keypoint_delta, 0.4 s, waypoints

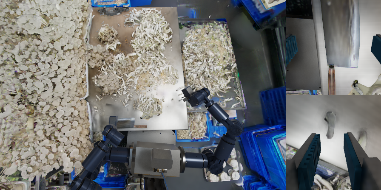R 361 1180 142, -18 98 -3, -53 -7 85, 22. L -199 1077 -87, -2 100 -1, 1 1 100, 71. Camera 1242, 1 99 15, 100 -1 0

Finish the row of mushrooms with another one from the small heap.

R438490501515504528497499497 L500500500500500495500500504
